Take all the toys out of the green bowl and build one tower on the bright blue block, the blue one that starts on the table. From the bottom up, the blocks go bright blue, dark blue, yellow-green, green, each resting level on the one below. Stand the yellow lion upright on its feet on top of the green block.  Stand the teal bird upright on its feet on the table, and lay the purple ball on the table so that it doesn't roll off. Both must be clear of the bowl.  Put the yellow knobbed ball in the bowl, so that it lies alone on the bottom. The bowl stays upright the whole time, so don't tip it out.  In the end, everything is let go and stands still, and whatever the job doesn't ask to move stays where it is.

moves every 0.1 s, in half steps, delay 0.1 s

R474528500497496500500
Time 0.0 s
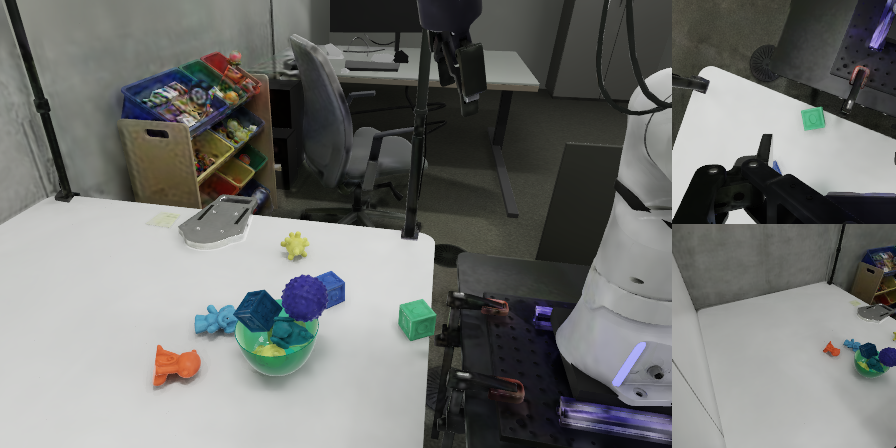C530 R545544413527593525515522404088e639468361

R446556500496492501500
R412592500490486500500
R391618499487484500500
R378634499485482497500
R373638500485482497500
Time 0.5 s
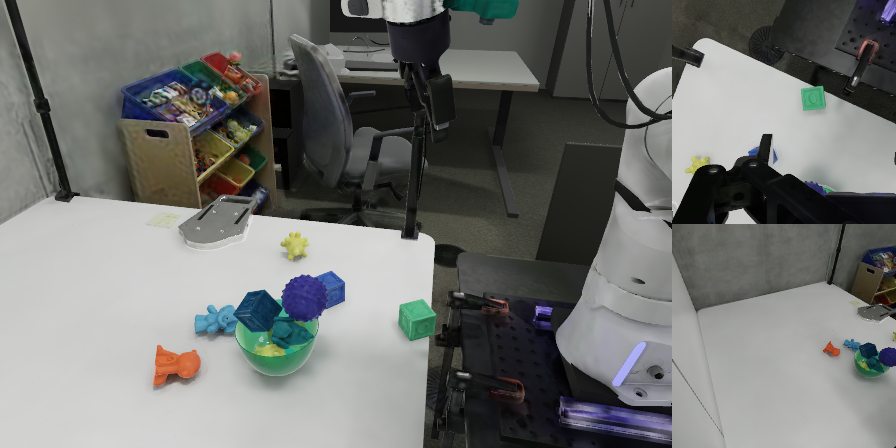C530 R533556413522594525522520404088e629463365

R369638501482480497500
R366632504482480497500
R362628505482480497500
R360630506483482498500
R359632508485482497500
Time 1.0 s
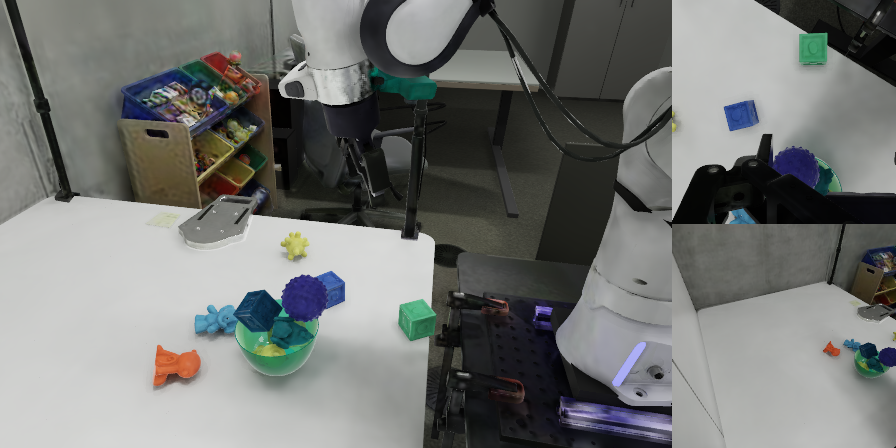C530 R511581412519596519534512407088e598458373

R359634508485480497500
R364630508486480499500
R367626508486482499500
R402614510489486499500
R431602510492490499500
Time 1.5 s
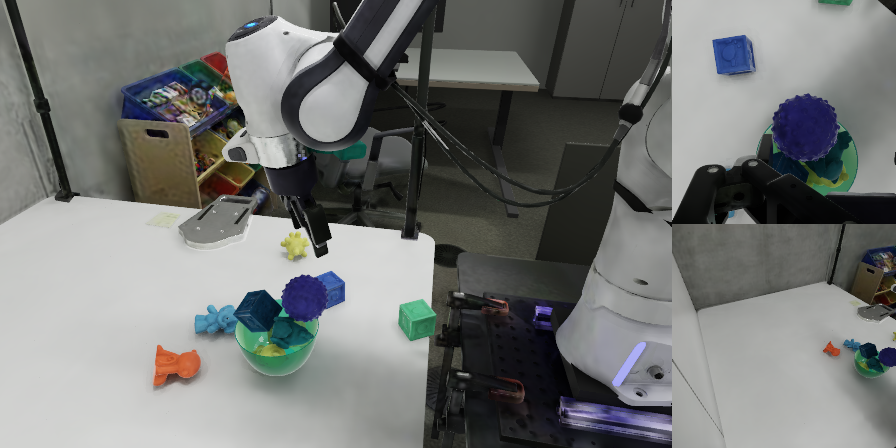C530 R491602412518597514544505410088e569464379

R459568507494494499500
R475534505
R483508504
R484496503
R488494502
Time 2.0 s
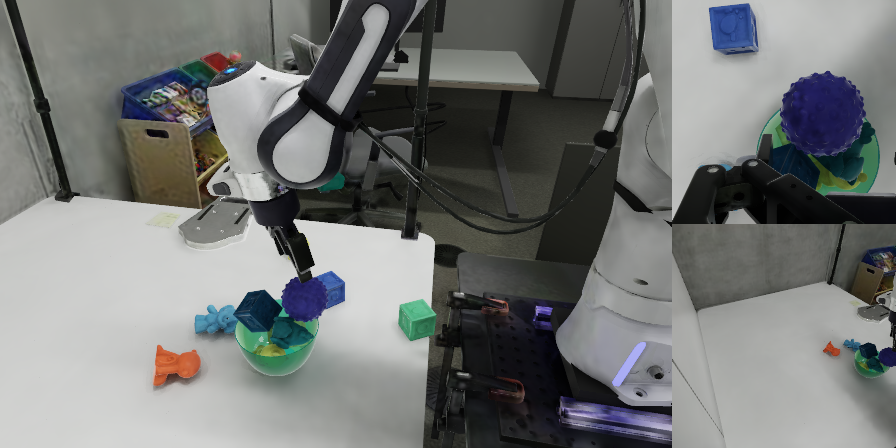C530 R483616413519597513548502412088e555472382

R491496502
R496498501
hold
hold
hold
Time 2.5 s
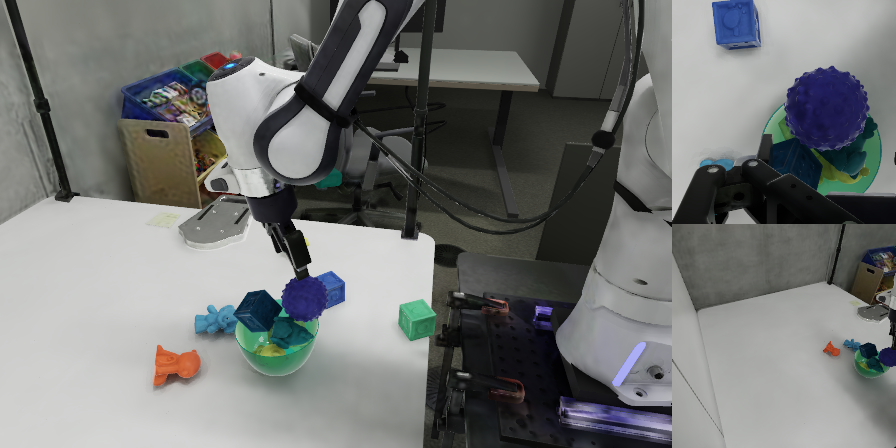C530 R482615414518598511548502412088e555472382

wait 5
R508528501
R517558499
R523584502
R525602505
R523596509
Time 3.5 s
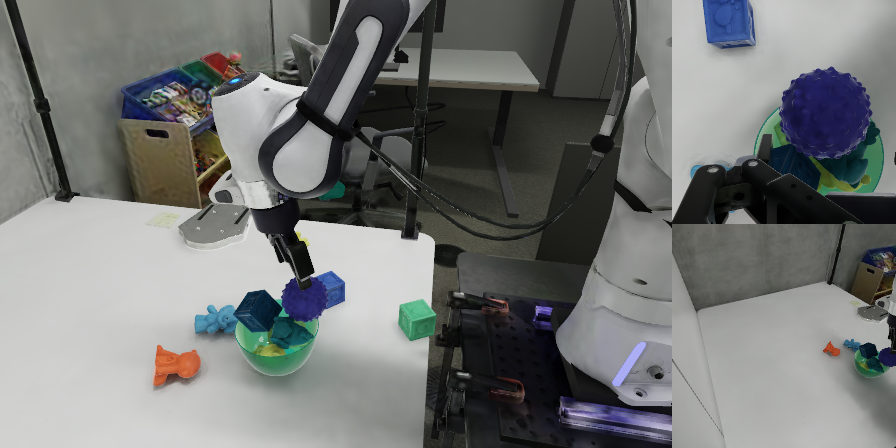C530 R484622413518598510548501412088e552474383

R520586512
R512554511
R506528511
R502508509
R499498508
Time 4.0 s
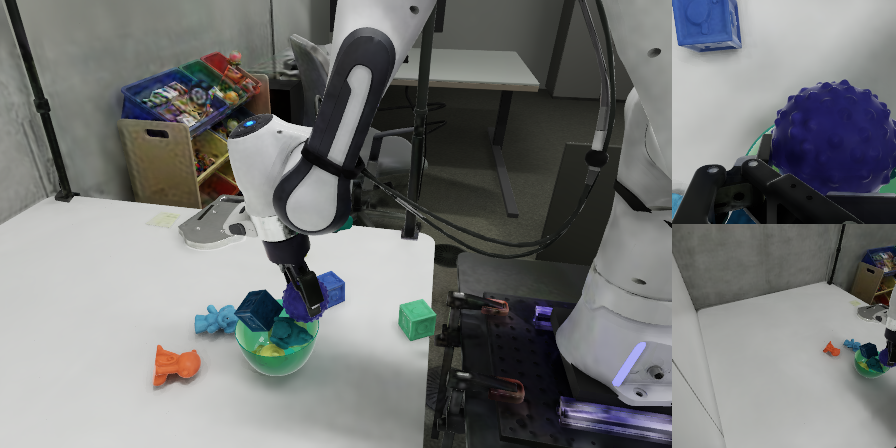C530 R487635413518598509548499412088e545480385

R499498508
R499498508
R499498508
R501498504
hold
hold
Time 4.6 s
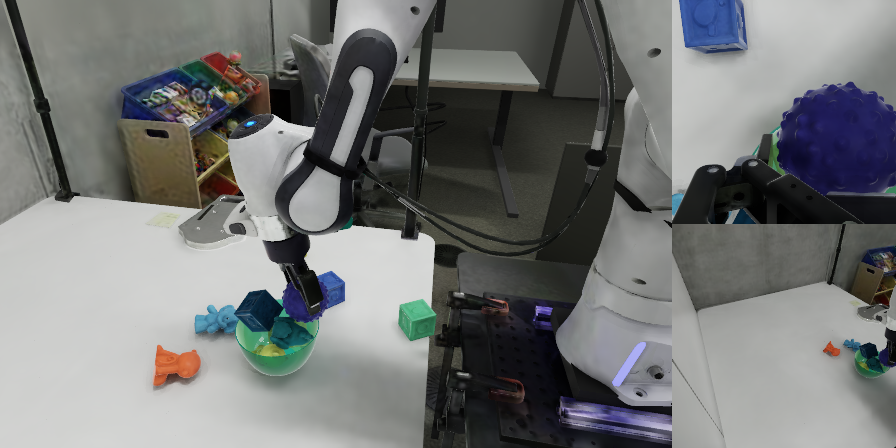C530 R487635415518598511548501412088e545480386

hold
hold
hold
hold
hold
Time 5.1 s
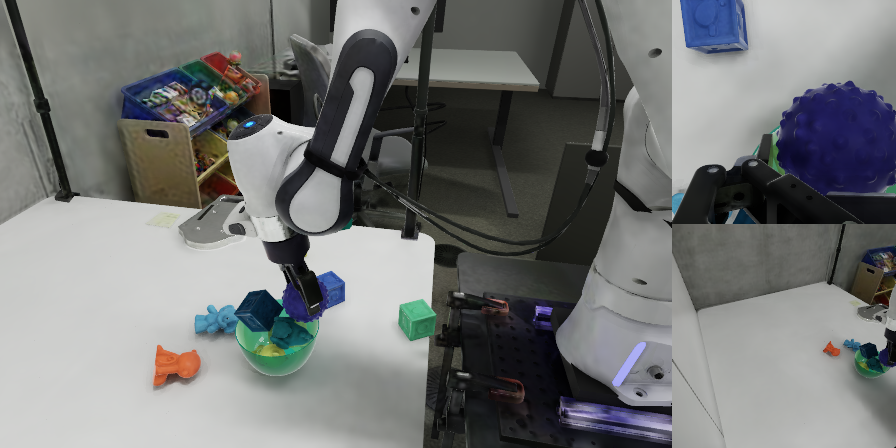C530 R486635414518598511548502412088e545480385

R503500500500500500460
R502500499500500500460
R502500499500500500463
R502500499500500500473
R503502497500500500474
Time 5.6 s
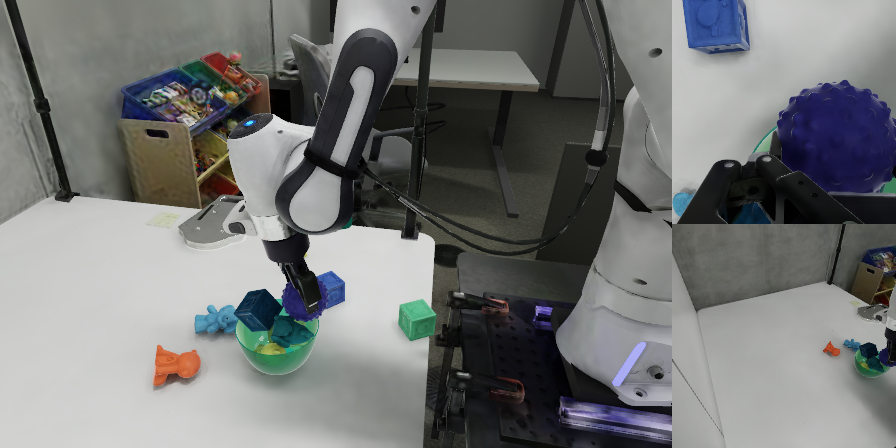C530 R486634415517598512548502412075e546480385

R503502497500500500474
R503502497500500500474
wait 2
R502472499
R502442499
R523432484500514500490
R547428472499530498490
R586468447497552497490
R612510428497568497490
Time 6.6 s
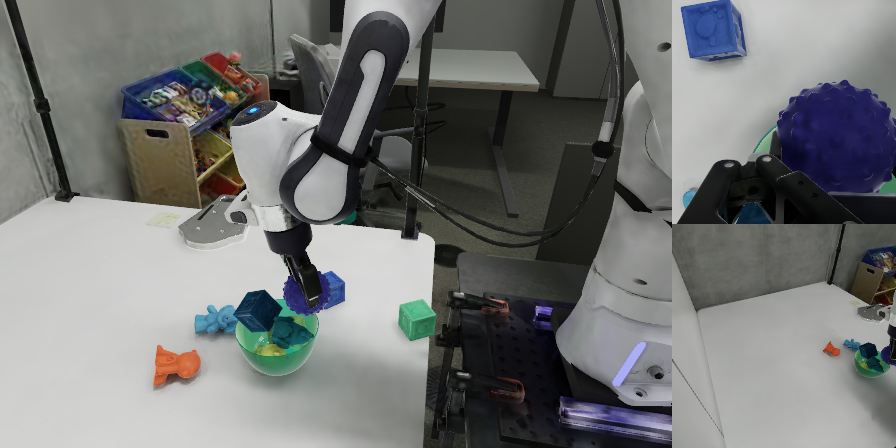C530 R489629413517598511540503409075e549476384

R628544416497578497490
R628564413497582500490
R610568425498574501490
R591570441498566501490
R552572465498544501490
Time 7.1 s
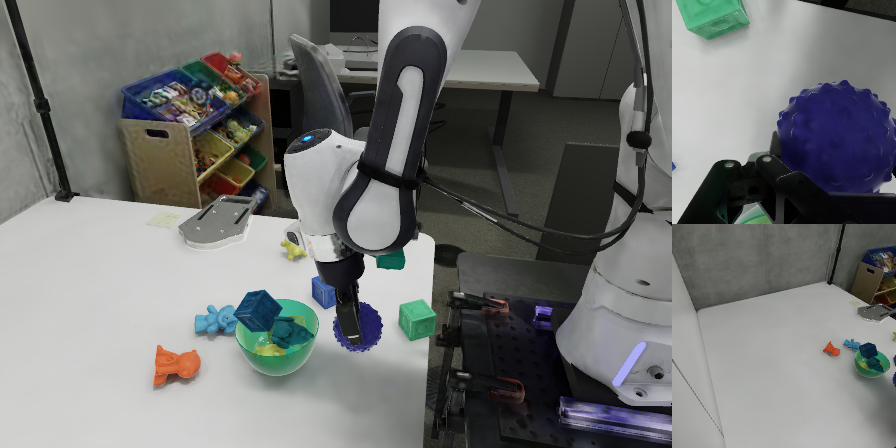C530 R512639398521598501495502400075e551475381

R520574481498524501490
R496572493498512501490
R487570497497508500490
R482552500497506500490
R478534502
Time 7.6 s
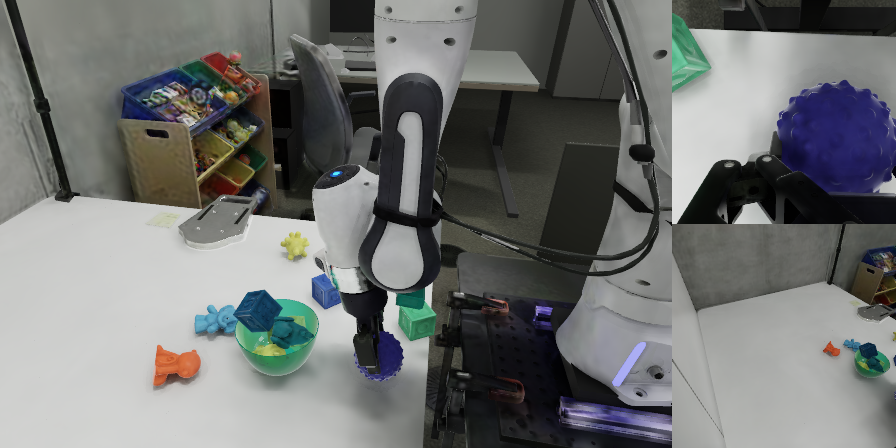C530 R519650394521598499482503402074e544481382

R478518502
R480510501
R480506501
R484504500
R493504501
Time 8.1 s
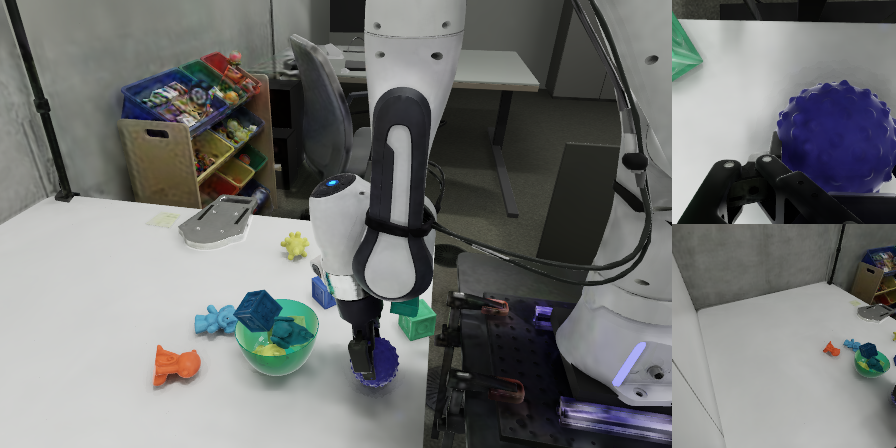C530 R517653394520598498480503402074e541484383

hold
R504502499
R504500499
R504498499
R503496500
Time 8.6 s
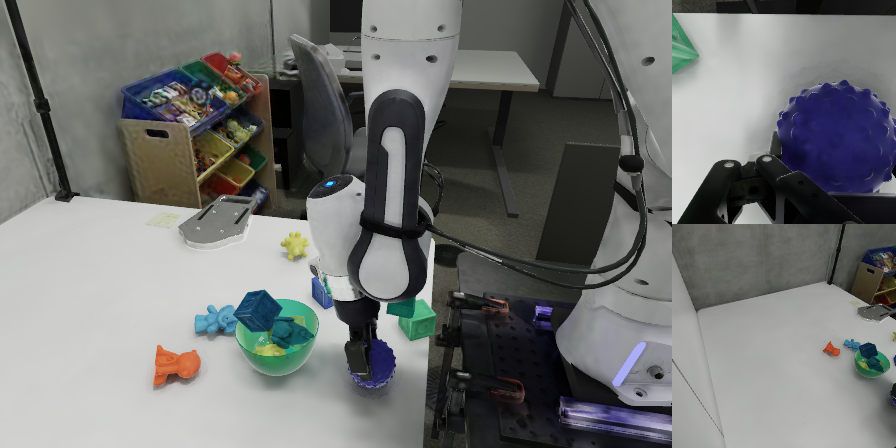C530 R516654395520598498479502402074e540485383

hold
hold
hold
hold
hold
R500496500500500500514
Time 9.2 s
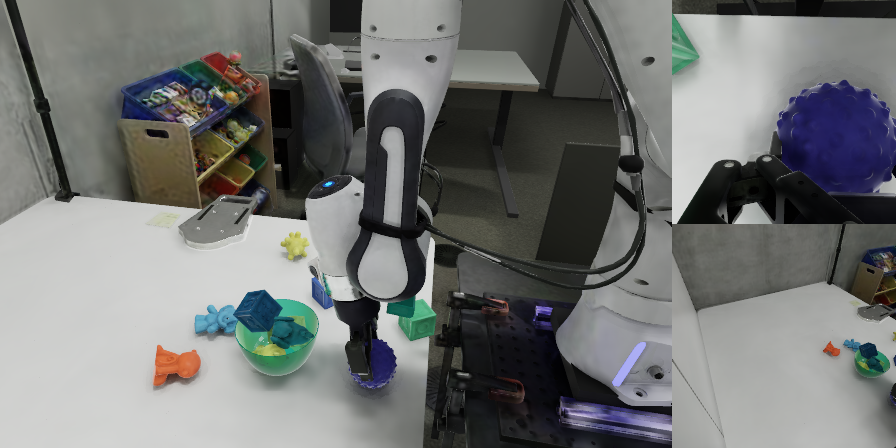C530 R516654394521598497480502402074e540485383

R500496500500500500514
R500496500500500500514
R500496500500500500507
R500496500
R500496500
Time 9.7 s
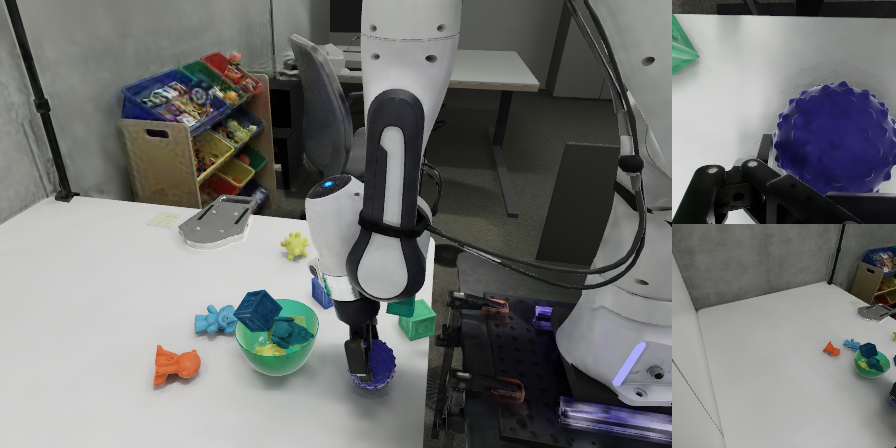C530 R516654394521598497480502402088e541484383

R496468501
R488440502
R480404504
R475380505
R436386516510506500500
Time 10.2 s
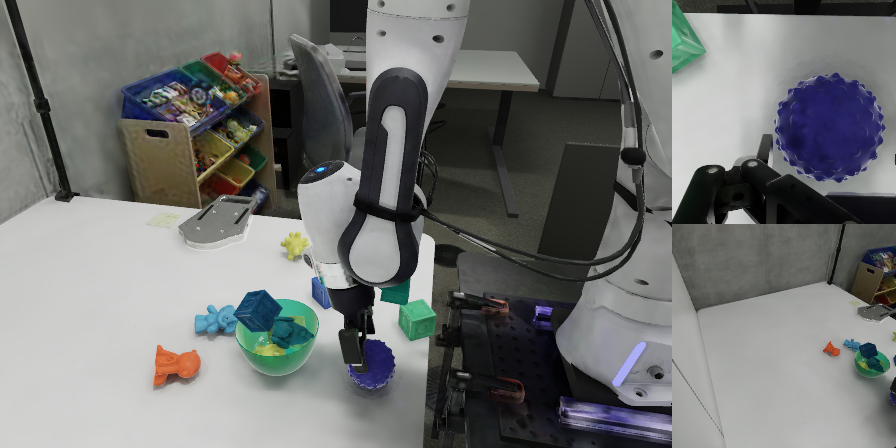C530 R513647395521598496479501402088e545480382

R401400527516510497500
R364424537523516494500
R341446543528518493500
R329462550531520490500
R326476556532522489500
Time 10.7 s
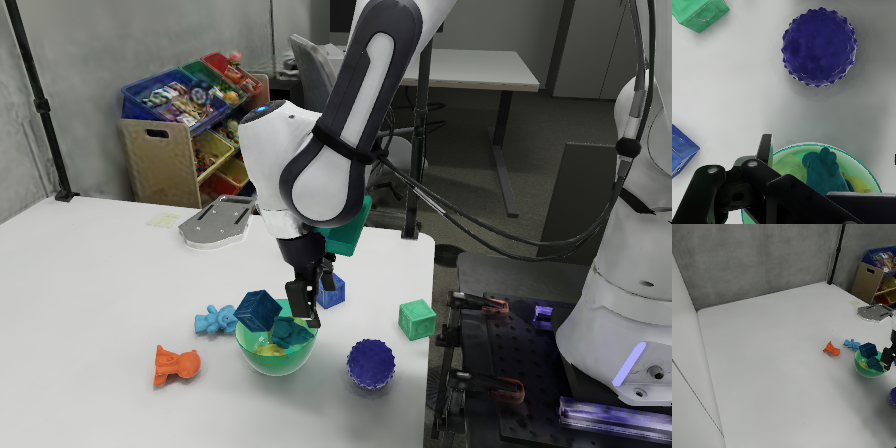C530 R493626399522597502473508404088e552474378

R327490557532522489500
R331498559532520489500
R368530554528516490500
R403558549524512491500
R442564537519508492500
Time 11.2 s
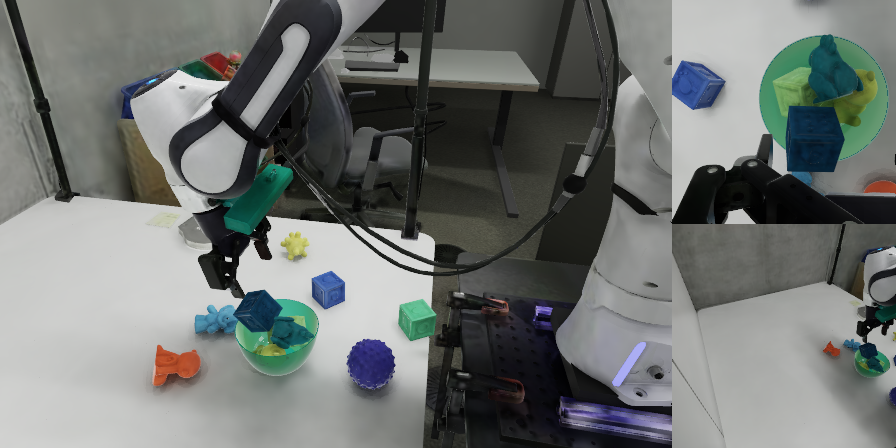C530 R466617406528596511462521410088e541483376

R469558528516504494500
R480542519513502497500
R486528514512502498500
R489520512512502498500
R492520512512502498500
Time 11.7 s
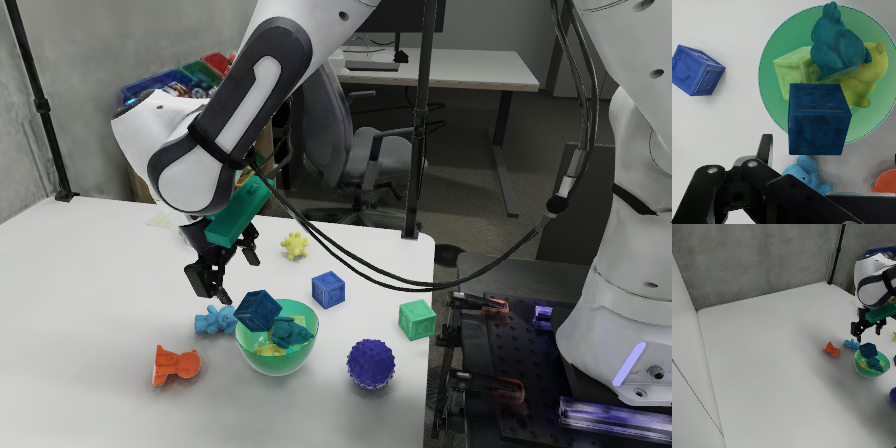C530 R462622409530595513461524411088e535490376

R494522508509502498500
R495520504507500499500
R497512503
R497504503
hold
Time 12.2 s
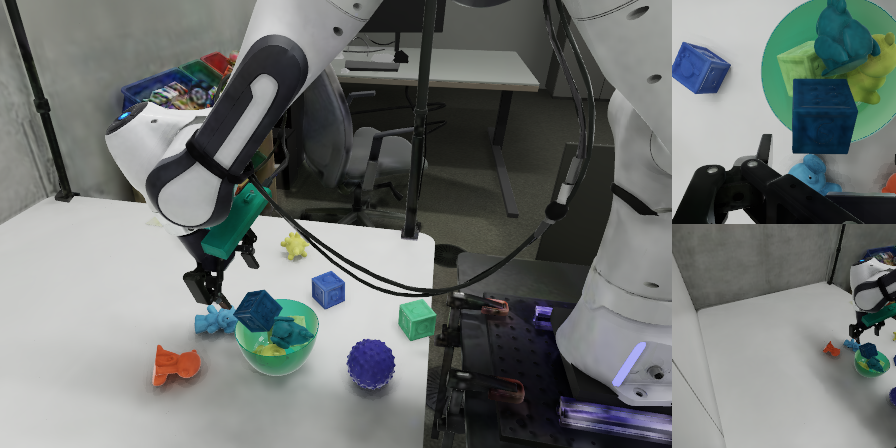C530 R461625410531593517461529413088e533492375

R498496501
hold
hold
hold
hold
R510524502497498503488
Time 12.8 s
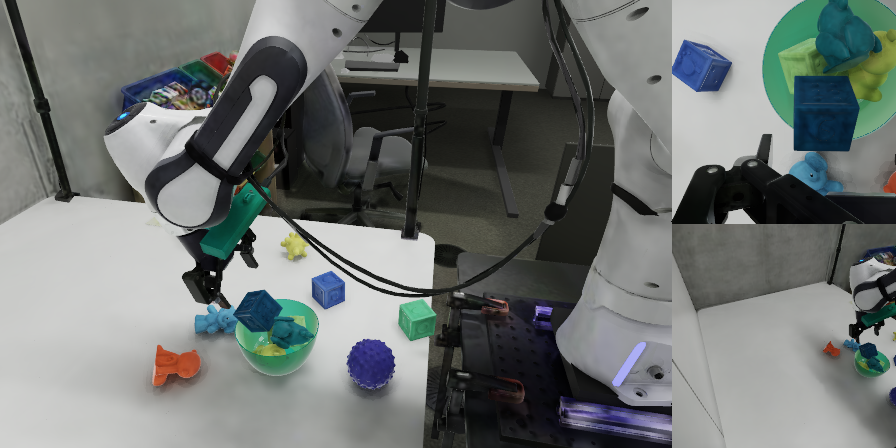C530 R460625411531593518461530413088e533493375

R519550508498498504488
R527572511497498503491
R533586515
R528584516
R523576512
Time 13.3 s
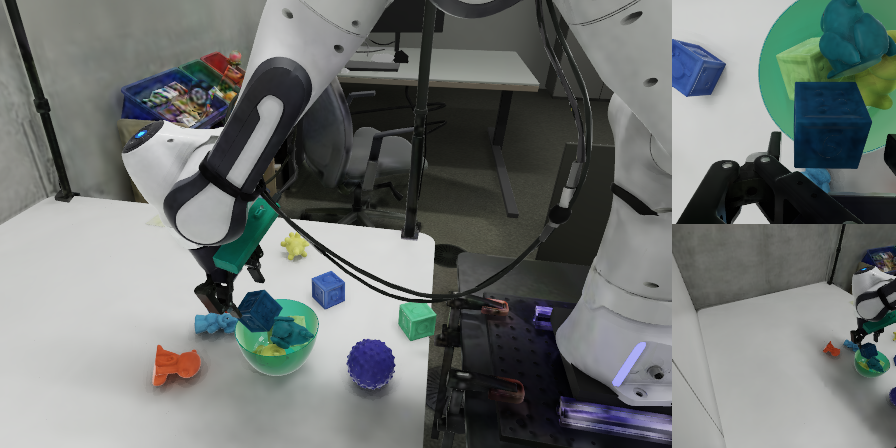C530 R463634412530594518460529413076e532495375

R514550507
R507528502
R502512499
R500504497
R500504497
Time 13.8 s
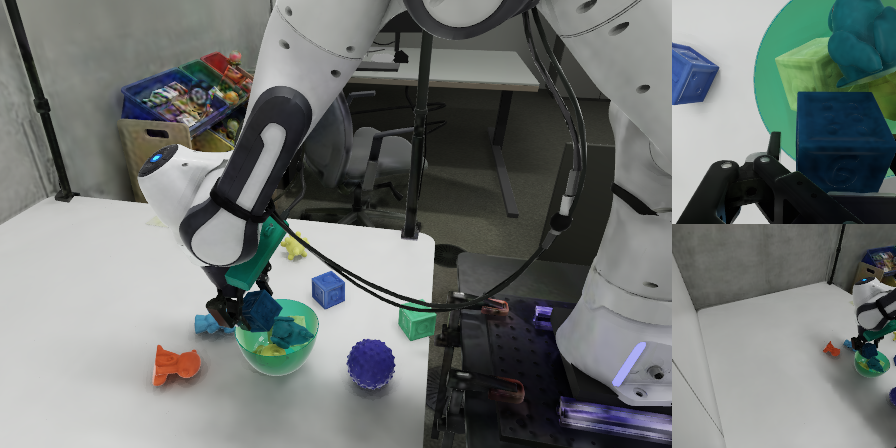C530 R466641414530594518460529413077e530499376

R502504499
hold
hold
hold
hold
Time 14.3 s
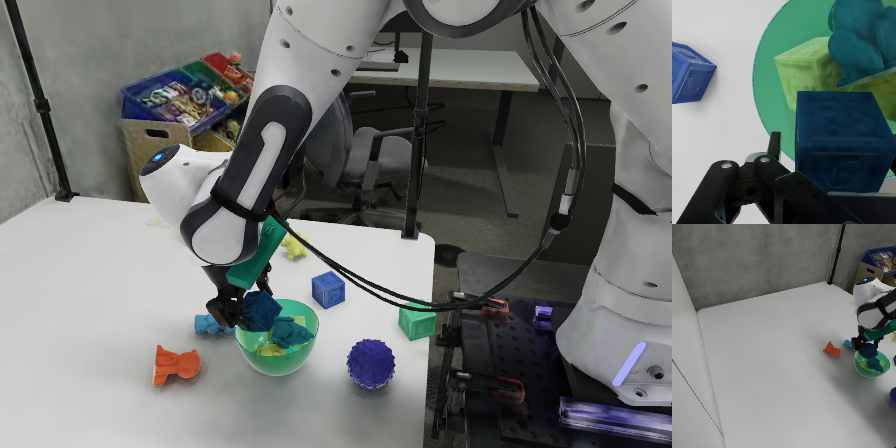C530 R466641414529594517461528412077e530499377

hold
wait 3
R502500499500500500460
R500500500501500502460
R500498500501500502460
R500498500500500500461
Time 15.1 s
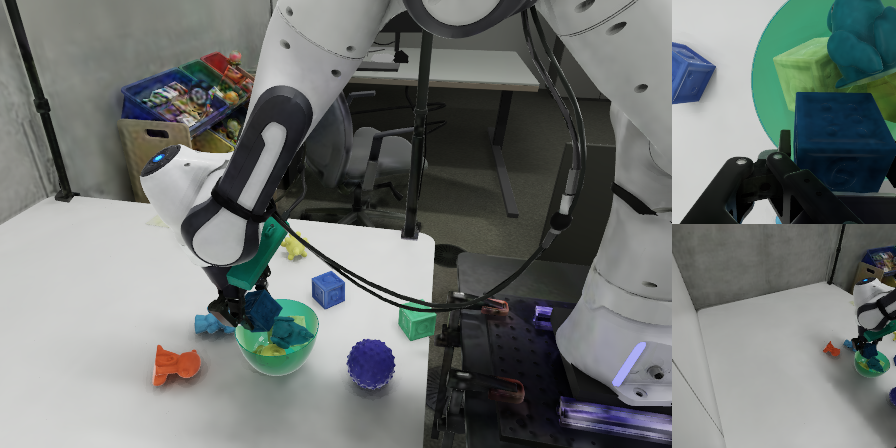C530 R466642414529594517461528412059e530499377

R502498499500500500470
R502498499500500500473
R502498499500500500473
R502498499500500500473
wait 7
R500466500
R500434500
R522418526503510510490
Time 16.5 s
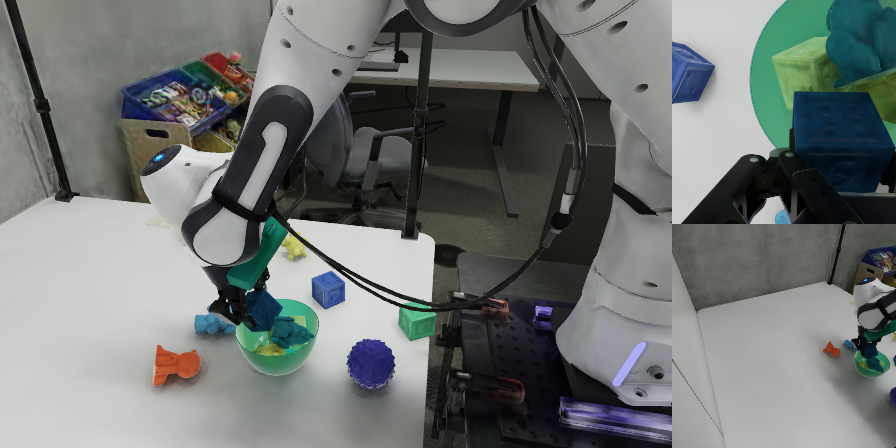C530 R465641413528594517461528412051e531497377

R546410550505518519490
R581442586509532536490
R606474610511542548490
R625500620512548555490
R632512622511550558490
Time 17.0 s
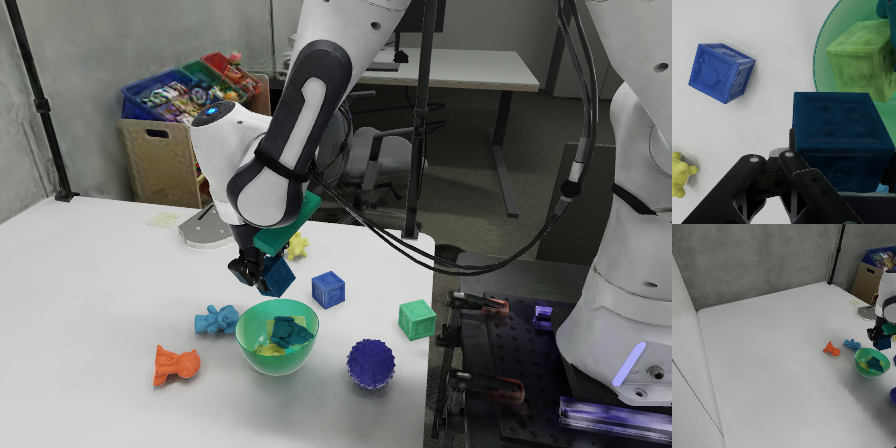C530 R473631428512597520444523420051e539486380

R621514615510548559490
R608510606510546556490
R574524577506536542490
R543540550503526529490
R508538522501516517490
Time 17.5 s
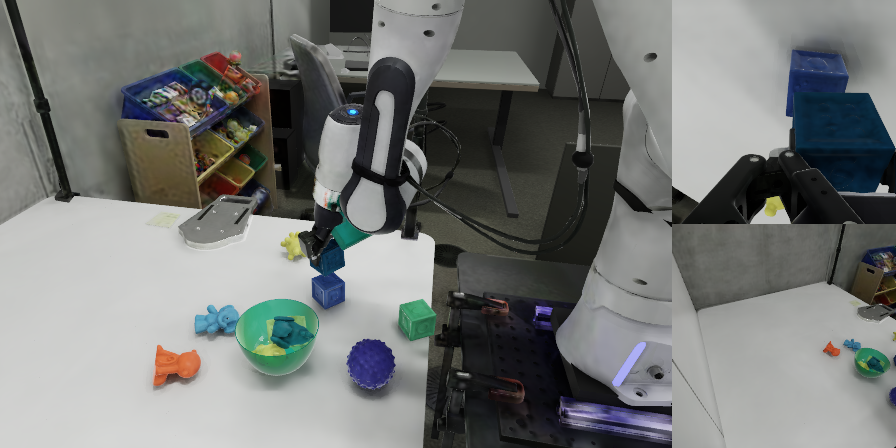C530 R496635450485595528421505439051e545482391

R488532510500510510490
R480522504499506506490
R477514503
R478510508
R480508511
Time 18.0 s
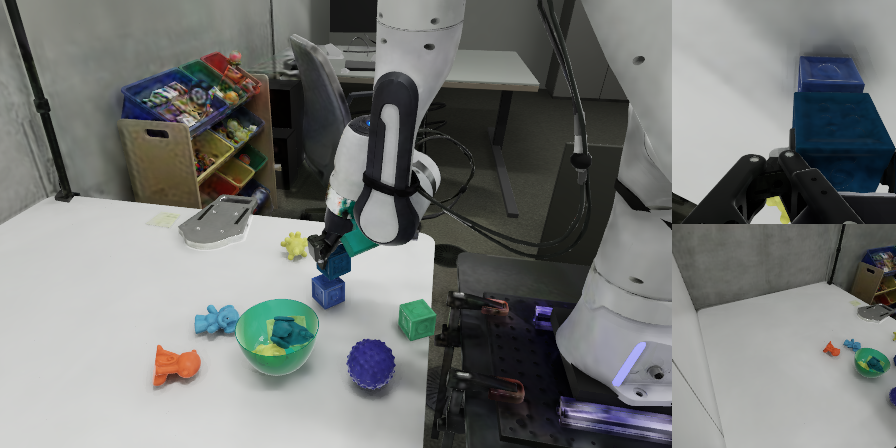C530 R498638450482594529418501443051e543485394

R483510511
R489510509
R495510507
R498506504
hold
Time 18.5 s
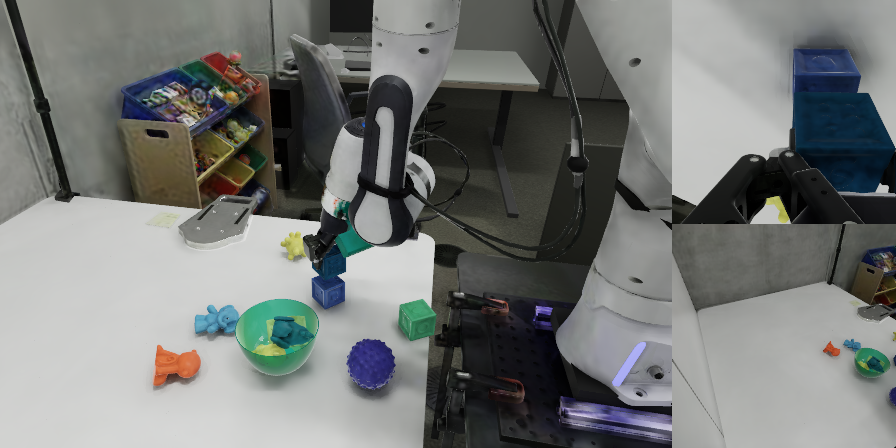C530 R496639452481594529417500444051e542486395

hold
R500496497
R502496496
R502496496
R503496497
R503496497
R503496497
R503496497
R503496497
R500512497497498500490
R499528496496498498490
R499536496
R500542500
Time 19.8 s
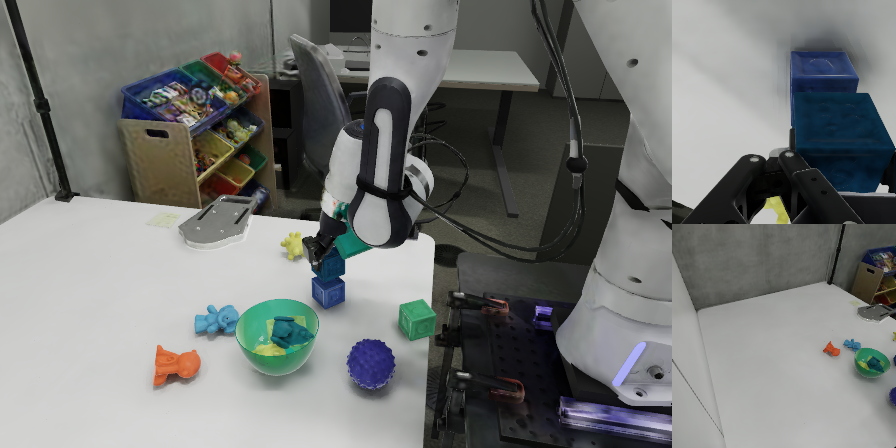C530 R496640451481594528417500444051e542487396

R497534505
R494526508
R492518509
R492514509
R494512508
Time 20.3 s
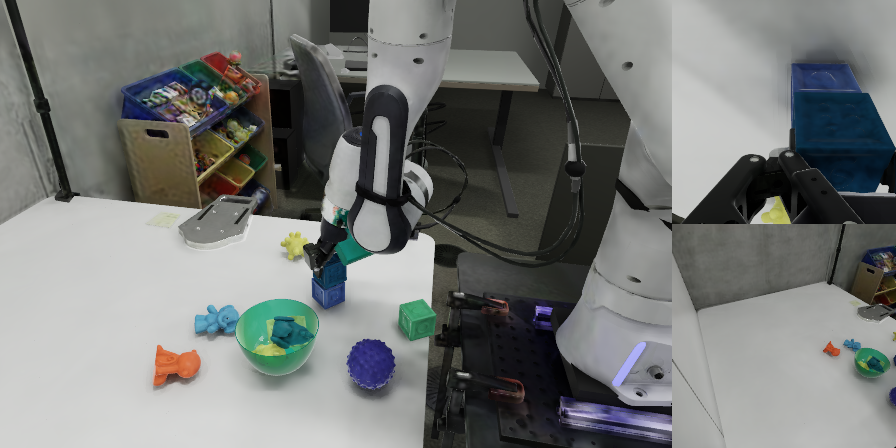C530 R496644450482595527417500444051e541489397

R495512507
R497510505
R497506503
hold
hold
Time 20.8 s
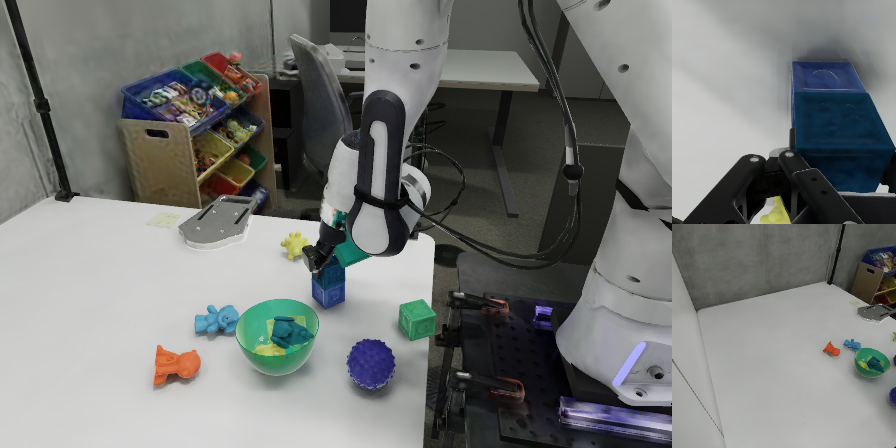C530 R495645451482595527417500444051e540491398

hold
hold
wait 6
R502498499500500500519
R502498499500500500519
R502498499500500500519
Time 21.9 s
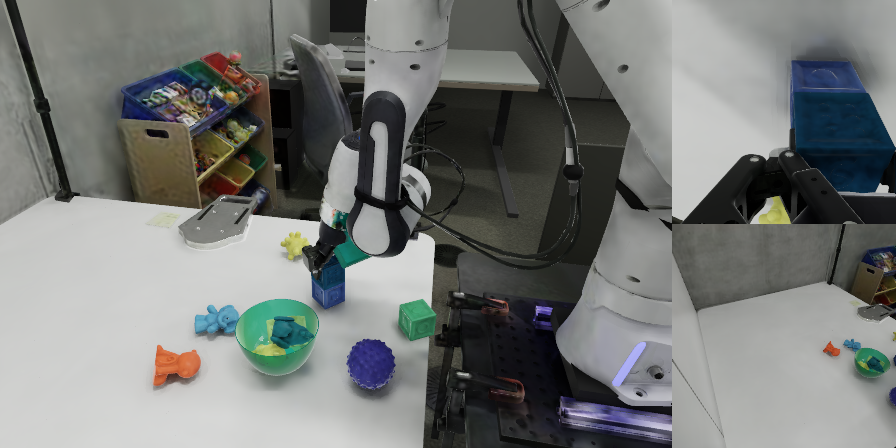C530 R495645451481594527418500443054e540491398

R502496499500500500512
hold
R502496499
R506472492
R513448484
R520418473
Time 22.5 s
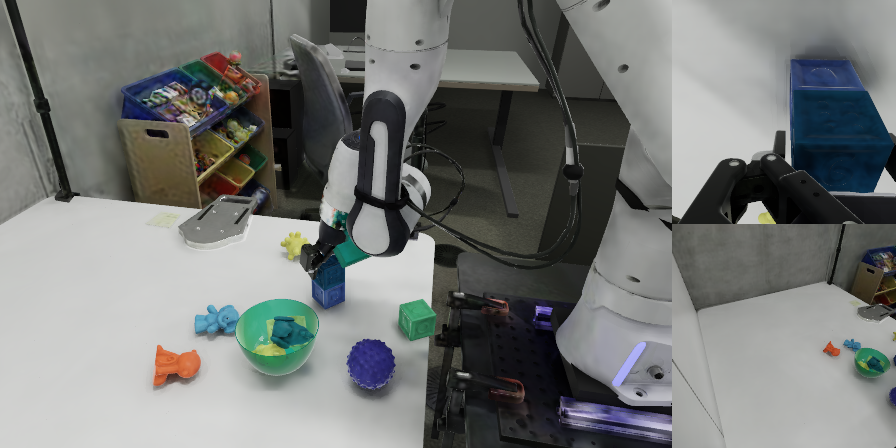C530 R495645451481594527418500443070e540491398

R526396466
R523406427493478504500
R518424392488458510500
R514450366484440516500
R510466365485430520500
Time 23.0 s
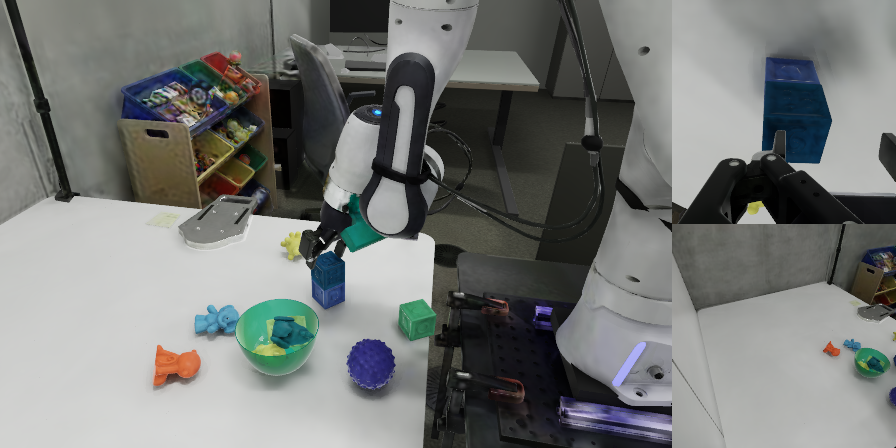C530 R494632440473594521426494433070e550480396

R506478366485426523500
R499486366486426524500
R491492373488428526500
R486500376489432525500
R477522405491450518500
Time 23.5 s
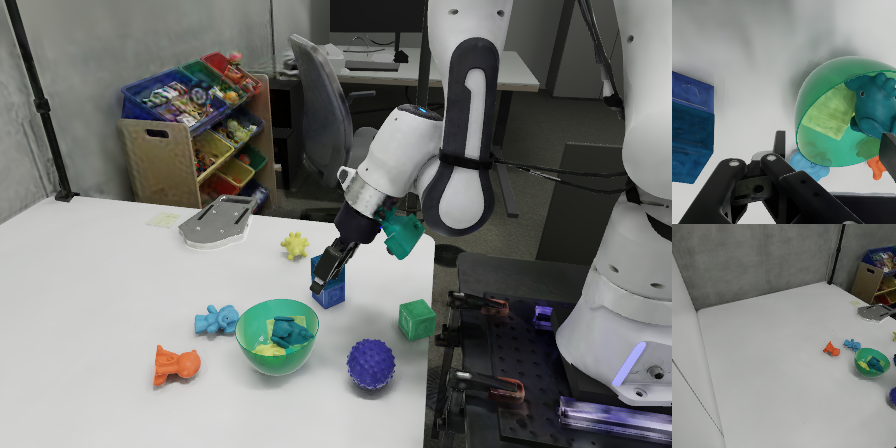C530 R494627414455589494467477408070e561478409

R470542432493466514500e475562557
R471540464496482508500e475552542
R474532485497490505500
R481522502
R488514510
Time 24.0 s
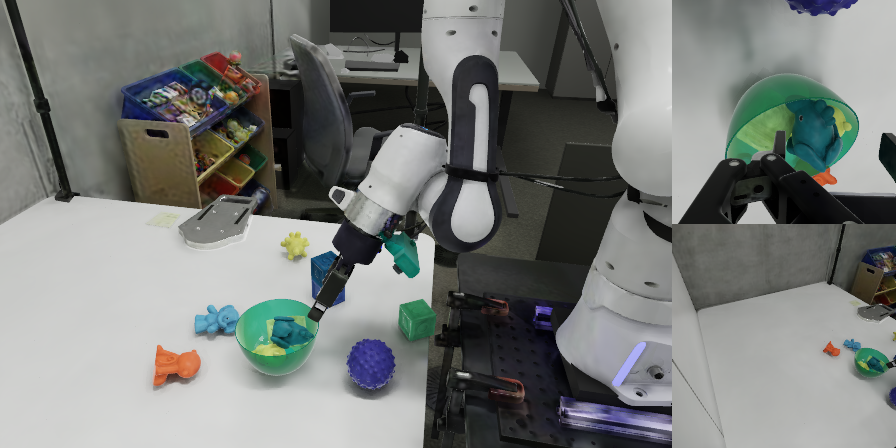C530 R491631402452586482486472405070e560484417

R490510510
R491508508
R494508505
R495506504
R498506501
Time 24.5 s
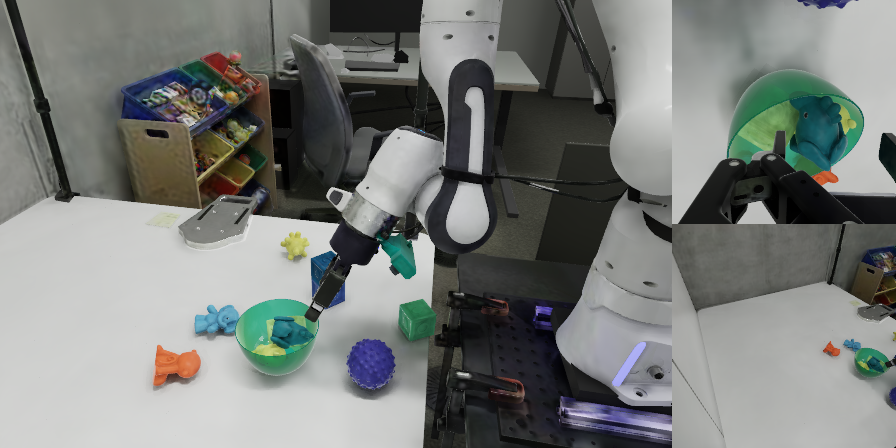C530 R490632403451585481487472405070e560486418

hold
hold
hold
hold
hold
R494508499491502515488
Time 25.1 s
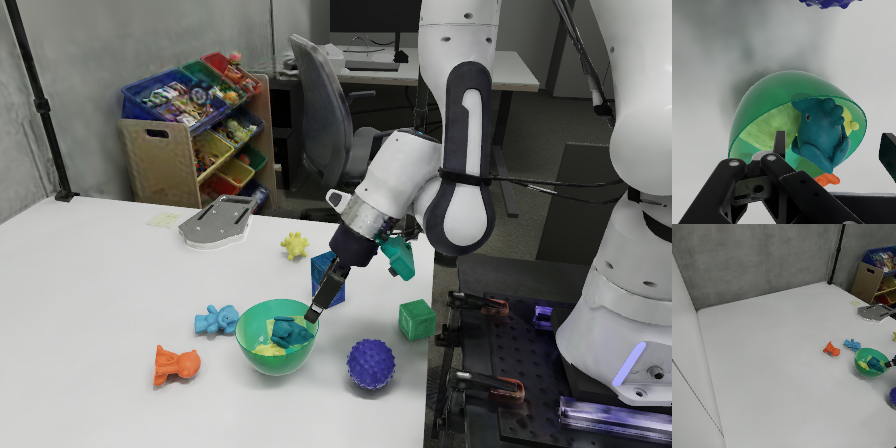C530 R489633403451585481487472405070e560488420

R489518499480502529488
R483534498474502537491e584644659
R477546498469502544500e616686679
R465548495475502536500
R454546488483502527500
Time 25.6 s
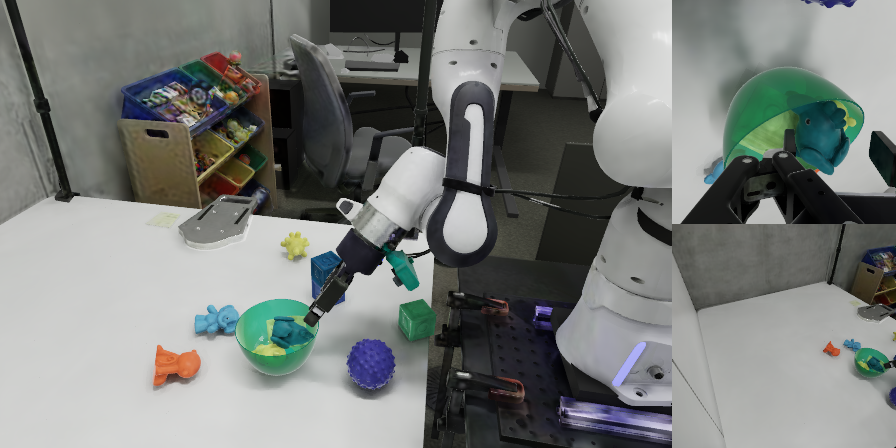C530 R488636403439575474491461409058e568500435

R458532480491500515500
R463516476496498508500e491548515
R476504483e494520505
R488500492
hold
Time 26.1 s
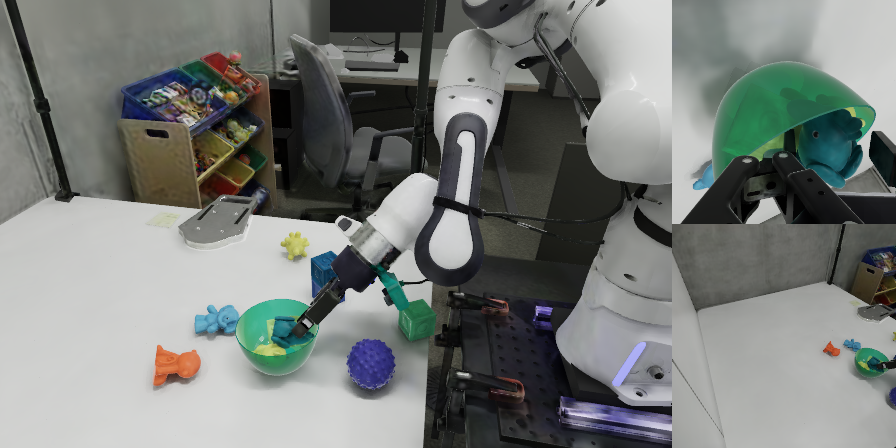C530 R483641402433568471493455411058e573515444

R504502499
R504502499
R504502499
R504502499
R505502496
R505502496
R505502496
R503502497
R504502499
R504502499499500498460
R504502499499500498460
R504500499500498500460
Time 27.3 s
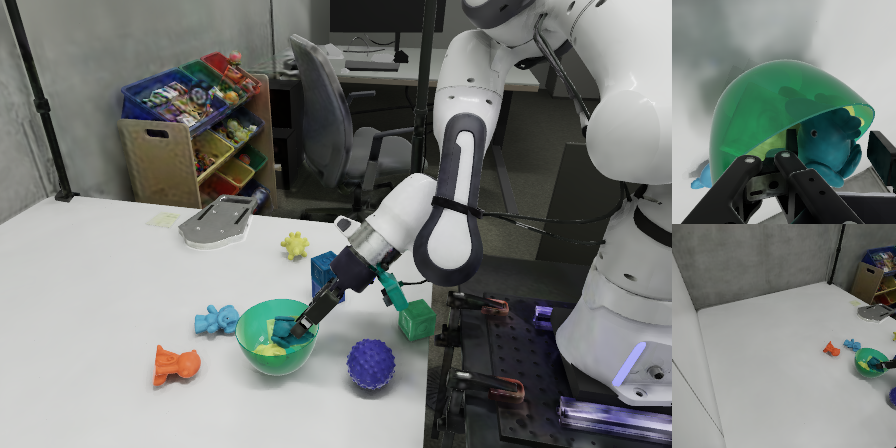C530 R482641401433568471494455411050e573516445

R502500499500498500462e514504507
R500500500500500500470e512504505
R499498498500500500472
R497498497500500500473
R497498497500500500473
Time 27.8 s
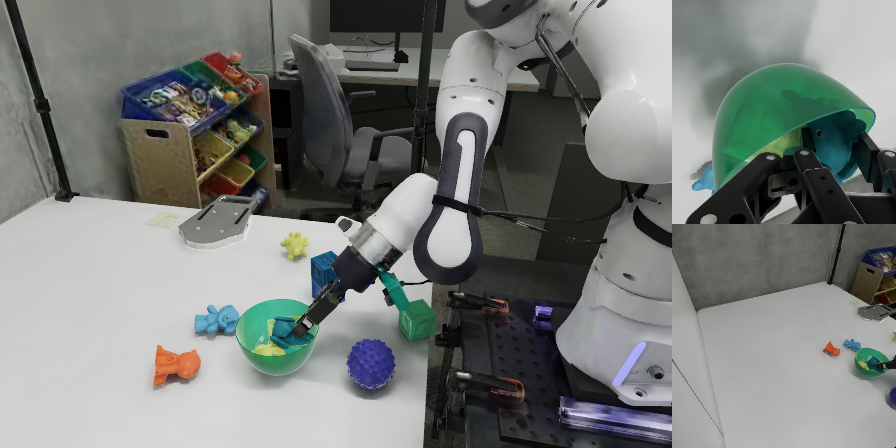C530 R483641401433568471494455411034e574516445

R496498498
hold
hold
R500466500
R500434500
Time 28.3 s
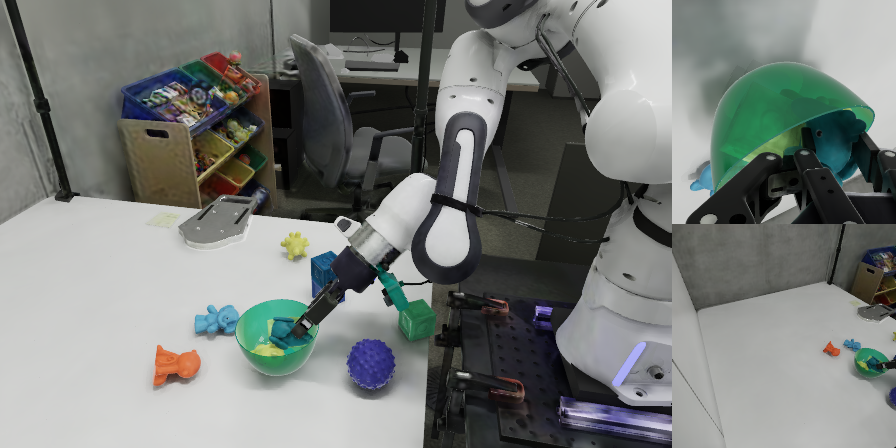C530 R483640401433568470494455411034e575515445

R505412488500496482490
R517402476504494461490e518324418
R525414461509490436490
R533430449514488416490
R540450444519486407490
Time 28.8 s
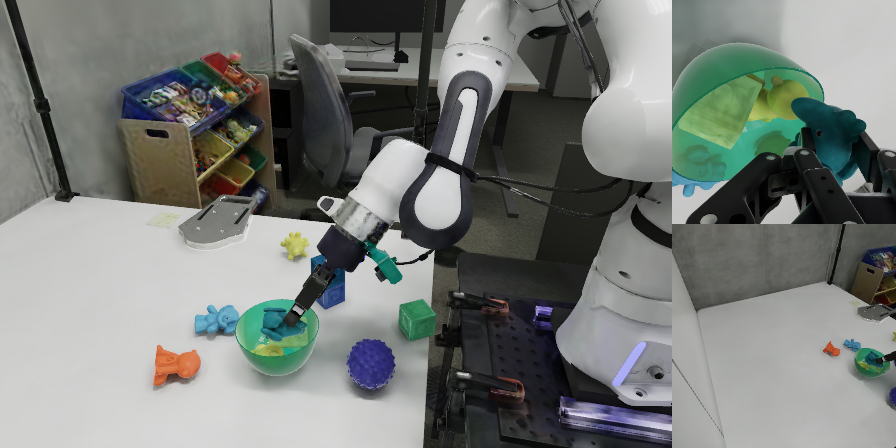C530 R481629394447576464492453412034e578501439

R538462448522488404490
R527480454525490407490
R510492456523490408490
R496510451523490411490
R488526448518490412490e343564438
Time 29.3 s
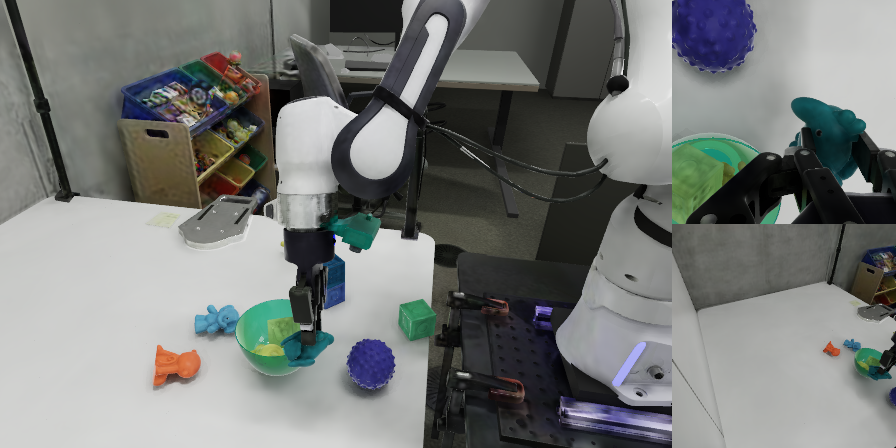C530 R492625379508594467481469407034e568483420

R483552444517490414490
R480574438513492412490
R481592436513492412490
R481604436513494412490
R477614454511498431490
